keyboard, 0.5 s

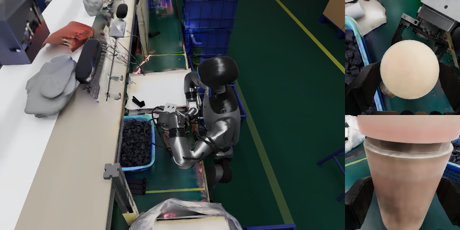R -6 860 630, -65 12 -75, -76 0 66, 71. L -10 787 627, 12 86 49, 98 -1 -22, 70. Camera 939, 0 75 66, 100 0 0

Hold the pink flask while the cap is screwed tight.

R> s1 q1 x40 L> f8 e1 x41
